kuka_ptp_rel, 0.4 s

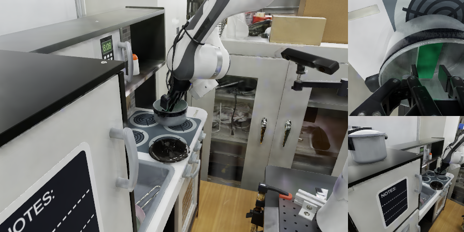R joints -37 21 11 -132 16 175 -31, 553 -287 34, 39 -10 -92, 25 97 0, 35. Camera 256 541 464, 28 -84 -46, -95 -31 0

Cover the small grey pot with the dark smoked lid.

PTP_REL {A1 0.15, A2 -8.26, A3 0.73, A4 -4.27, A5 0.27, A6 -2.46, A7 -0.28}
GRIP(35.9)
